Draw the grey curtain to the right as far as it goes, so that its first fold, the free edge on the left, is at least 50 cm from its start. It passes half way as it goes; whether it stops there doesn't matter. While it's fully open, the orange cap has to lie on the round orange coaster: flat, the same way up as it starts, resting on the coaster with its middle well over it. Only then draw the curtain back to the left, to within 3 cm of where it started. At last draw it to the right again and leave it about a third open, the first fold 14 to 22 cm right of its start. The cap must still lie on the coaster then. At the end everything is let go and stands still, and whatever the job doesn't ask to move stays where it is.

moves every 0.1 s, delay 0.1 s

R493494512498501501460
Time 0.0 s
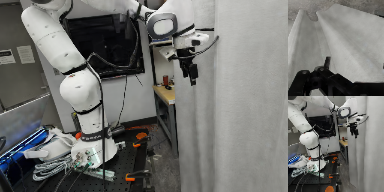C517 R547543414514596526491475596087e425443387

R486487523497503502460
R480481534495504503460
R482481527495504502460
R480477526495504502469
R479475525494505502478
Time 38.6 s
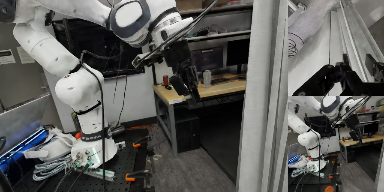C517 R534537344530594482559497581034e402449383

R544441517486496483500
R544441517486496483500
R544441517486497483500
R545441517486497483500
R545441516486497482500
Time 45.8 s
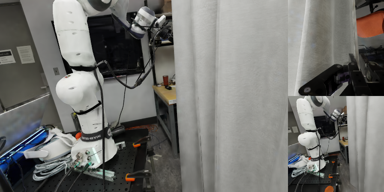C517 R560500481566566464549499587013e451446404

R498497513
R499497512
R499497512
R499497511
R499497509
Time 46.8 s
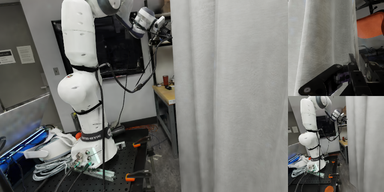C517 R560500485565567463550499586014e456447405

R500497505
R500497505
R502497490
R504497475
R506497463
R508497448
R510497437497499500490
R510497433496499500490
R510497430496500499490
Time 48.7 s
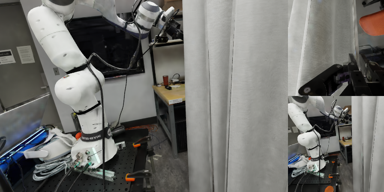C517 R566500442564567463550500586014e424444402

R501497483500499500521
R497497488500499500521
R492498491499499501514
R476494500499499501505
R462488505
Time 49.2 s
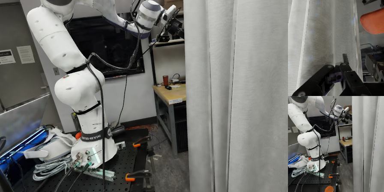C517 R567499440565566463551498586034e422444401

R454487508
R444478510498499503500
R439471509498499503500
R444465506498499503540
R451462504499499503540
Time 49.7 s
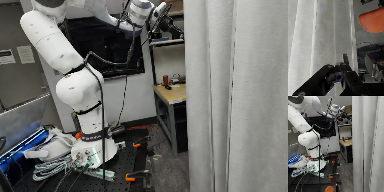C517 R556491445566565463550497586035e414446401

R465473500499499504540
R478486497499499505540
R486498496500499506532
R490504496500499506523
R491505497500499506515
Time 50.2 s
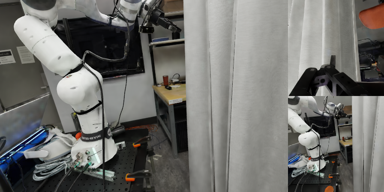C517 R547482447568563462551497586077e406448400

R491505497500499506506
R492503498500499505500
R494501499500499503500
R496499500
R497499500
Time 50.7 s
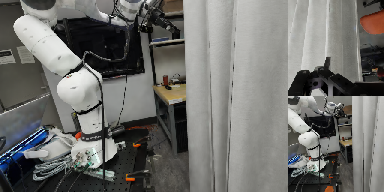C517 R546484446564567463550500587087e406448400

R498499500
hold
hold
hold
hold
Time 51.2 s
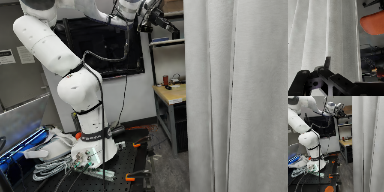C517 R545483446564567463550500587087e406448399

hold
hold
hold
hold
hold
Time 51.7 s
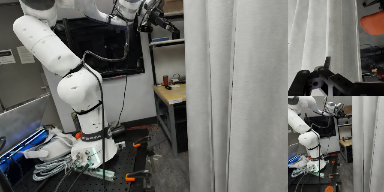C517 R545483446564567463550500587087e406448399

hold
hold
hold
hold
hold
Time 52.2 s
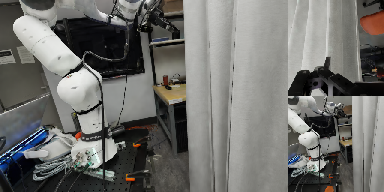C517 R545483446564567463550500587087e406448399

done
